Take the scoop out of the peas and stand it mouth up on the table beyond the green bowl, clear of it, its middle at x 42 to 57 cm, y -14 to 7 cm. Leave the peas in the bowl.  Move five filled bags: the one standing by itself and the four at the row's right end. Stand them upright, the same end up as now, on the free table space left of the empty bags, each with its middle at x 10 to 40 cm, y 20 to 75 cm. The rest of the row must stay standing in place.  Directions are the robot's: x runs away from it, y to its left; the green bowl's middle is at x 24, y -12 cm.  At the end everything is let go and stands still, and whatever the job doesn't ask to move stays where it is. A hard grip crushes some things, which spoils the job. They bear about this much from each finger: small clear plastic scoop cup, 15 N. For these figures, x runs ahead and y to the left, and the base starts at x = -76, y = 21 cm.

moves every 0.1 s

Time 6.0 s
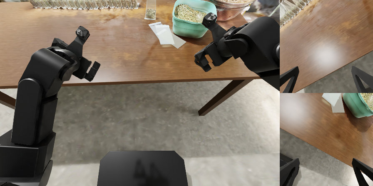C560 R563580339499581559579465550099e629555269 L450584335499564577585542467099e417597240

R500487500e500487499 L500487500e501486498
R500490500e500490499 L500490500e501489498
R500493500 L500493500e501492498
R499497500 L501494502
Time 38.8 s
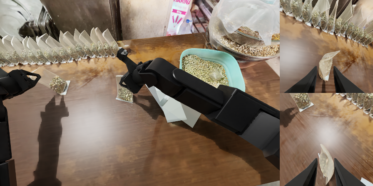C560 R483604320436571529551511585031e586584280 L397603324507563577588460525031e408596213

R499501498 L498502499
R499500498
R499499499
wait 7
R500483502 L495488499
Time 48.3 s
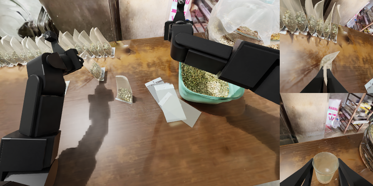C561 R537587384517539590598490486044e585557298 L437597341516564575591461514005e416600237

R457539542523513501500 L451499469500497501500
R475559527513512501500 L452502470499496501500
R490571516505510501500 L453502471499496501500
R507566506498507500500 L461505476500497501500
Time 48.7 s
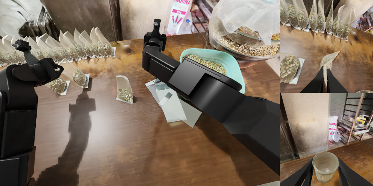C560 R523606394523518596597498477044e557574296 L420598330512564576591462517005e409597224

R515554500495506499500 L468509480499497501500
R510530500498503499500 L483513489e501500484
R502519500497503500500 L492515495e505502491
R493511500 L495516498
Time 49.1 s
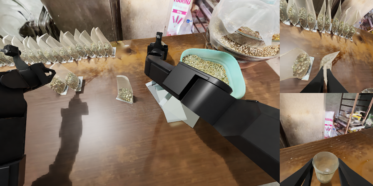C560 R528618394527520594596495473044e552575295 L415599328511563577591463517005e407596218

R492510500 L496520496497498498500
R496506500499501500526 L496517496497499499528
R499501501499501500526 L497513496498499499528
R496495503500500501515 L497510497498498499516
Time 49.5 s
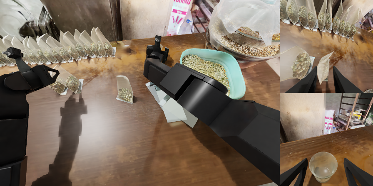C560 R528622394528521594596494473068e549575295 L415601328511562577591463517030e408597217

R496494503 L497511496497498498500
R495494503 L497510496497499499500
R496494503 L498510496
R495494502 L498508497
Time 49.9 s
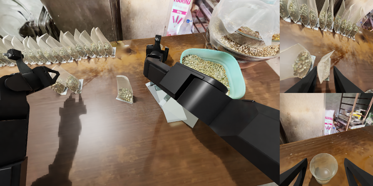C560 R528621394528521594596495473069e549575295 L415602327510564577591463518031e408597217

R496496501 L499505498
R497498501
hold
hold
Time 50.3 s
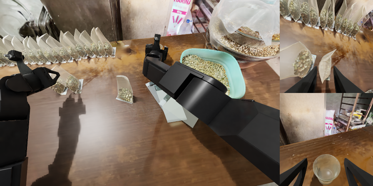C560 R527621394528521594596496473069e549575295 L414603327510564576591463519031e408597216

hold
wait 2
R499490493 L495488499
R496480486 L491475498
R488460481504497501500 L498458513502500501495
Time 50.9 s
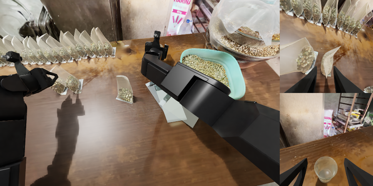C560 R526615391531523592595495470069e553576294 L413602325511568573589461523030e408597219

R491455475502497500500 L507443529505500503495
R488449481503495501500 L527448548507501504494
R487448486504495501500 L542467553505502503494
R491459492503497500500 L551486554502503501494
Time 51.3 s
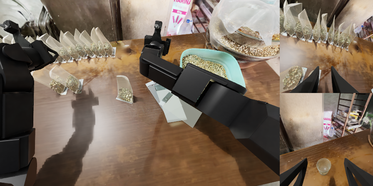C560 R524599384530523593595496470069e562575295 L421587342506564576590464523021e409595239

R494468496503497500500 L550498555500501500500
R499487497 L547503554
R502497498 L546505554500500501500e529491552
R504500499 L541508549
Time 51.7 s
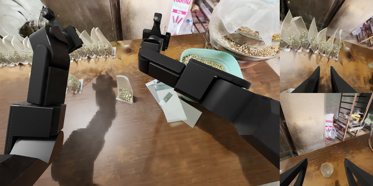C560 R522593383528522593596497472069e563572297 L438590362505564576590464524019e421595259

R504500499 L538509544499501502500
R504500499e503505496 L525507532
R503500499e502505495 L518503522
R502506498 L507498512
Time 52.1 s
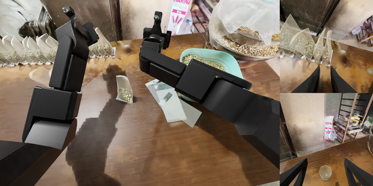C560 R523592384528520594596496473069e564573297 L447594373505566575590464525019e428593269

R500506498 L503494507
L502492504
L502491504
L502491504
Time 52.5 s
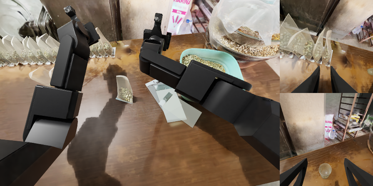C560 R523593383528521594596496472069e564573296 L448594374505566575590465525019e429592269

L502492503
L500495502
L500498501
L500498500
hold
hold
L499498500
L499498500
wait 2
L500506509
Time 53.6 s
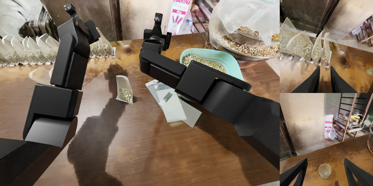C560 R523592383528521594596496472069e564573296 L448593375504564576591466524019e429592271

L501514517
L501521519497500500500
L504523516496501499500
L504522515497500498500
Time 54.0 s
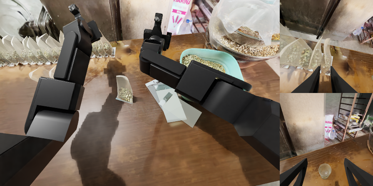C560 R523592383528521594596496472069e564573296 L447597382503564577591467524019e430589274

L503520515
L505519513497500498500
L504516511
L502511506498500498495
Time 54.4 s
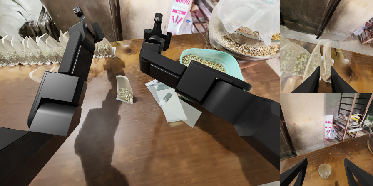C560 R523592383528521594596496472069e564573296 L448602387503565576591468524018e432588277

L502507501499500498495
L502504499499500498493
L503504499499500498494
L503504499499500498495
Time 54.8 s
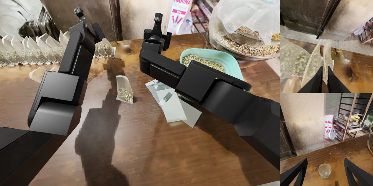C560 R523592383528521594596496472069e564573296 L448603388503565576591467524008e432587278

L503504499499500498495
L502504499499500499495
L501504499
L500503499
L500503499
L502495499499500500506
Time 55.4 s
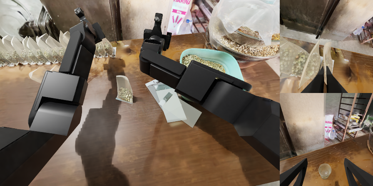C560 R523592383528521594596496472069e564573296 L449603388504565576591466524003e432587278

L503487499
L504483500
L504480501
L503480503504500501500
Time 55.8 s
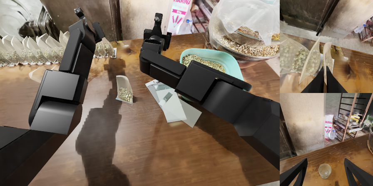C560 R523592383528521594596496472069e564573296 L449602387505568573590466526003e433587278

L503481504505501501500
L503483503504501501500
L501484503503501501500
L501484503503501502500
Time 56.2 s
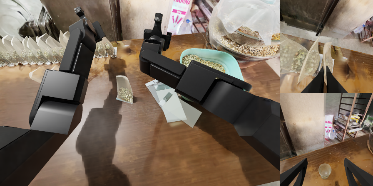C560 R523592383528521594596496472069e564573296 L449602387505568573590466526003e433587279

L501484503504500502500
L501487503503501501500
L501493501
L499497500
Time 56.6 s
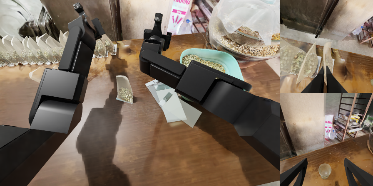C560 R523592383528521594596496472069e564573296 L450598388505566575591466524003e433587279

L499498500
hold
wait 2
L500499486
L500499472
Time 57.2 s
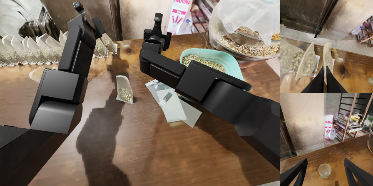C560 R523592383528521594596496472069e564573296 L451596385506565575591465523003e432588277

L498503450
L493510435
L490506430501499501500
L487498432
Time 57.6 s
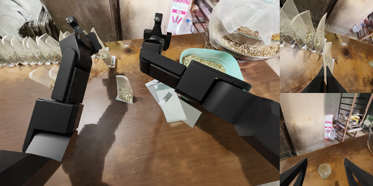C561 R523592383529521594596496472069e563573295 L449598361506566575591465524003e427597259

L478495434502499501500
L467497435501497501500
L458498442501496502500e478507439
L459499447501496501500e481503441
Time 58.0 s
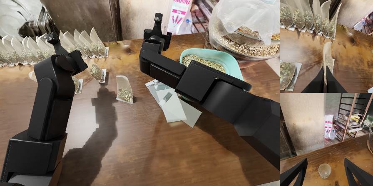C561 R523592383529521594596496472069e563573295 L439598338504566575591466525003e419602238

L471507465501496500500
L481514479
L491517491
L492516494
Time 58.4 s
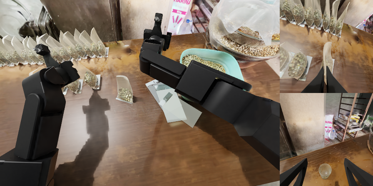C560 R523592383528521594596496472069e564573296 L435600331502563577590466526003e418602227

L493514496497499500529
L493513495497498500529
L493511496497498500518
L493512495497498500500
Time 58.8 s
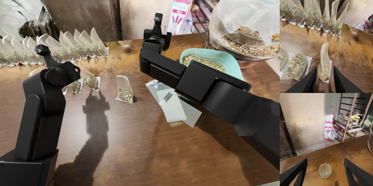C560 R523592383528521594596496472069e564573296 L435600331502563578590466525031e418602227

L493511496497498500500
L493512495496498500500
L495509497
L497505498
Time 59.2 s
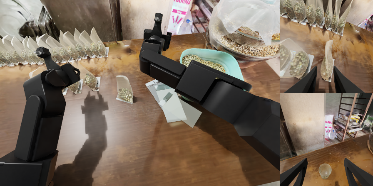C560 R523592383528521594596496472069e564573296 L434603330501565576590466527031e418602226

L498502499
hold
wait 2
L496488498
L492476497
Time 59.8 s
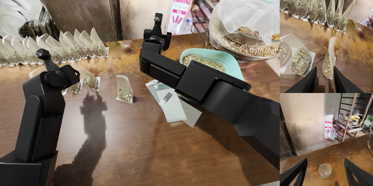C560 R523592383528521594596496472069e564573296 L433604328502568573589466529031e417602227

L491455514503503502495
L494441531506505504495
L503449553507508505492
L513473561503510506495
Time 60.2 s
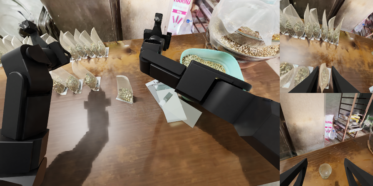C560 R523592383528521594596496472069e564573296 L431587341504565576593470521023e412596242

L519500564498511505500
L518508565498511505500
L514513558497508505500
L515515551497507503500
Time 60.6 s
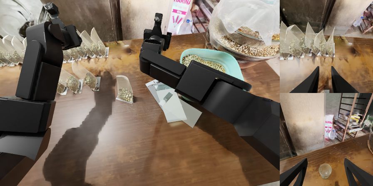C560 R523592383528521594596496472069e564573296 L436590365509567574597478508022e412589260

L516512536498506501500
L511508524498504501500
L508502513
L507496507
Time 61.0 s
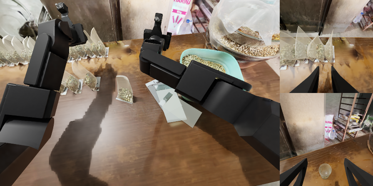C560 R523592383528521594596496472069e564573296 L437594372510569572598479506022e414587267

L509494504
L509493504
L509493504
L509493504
L507494503
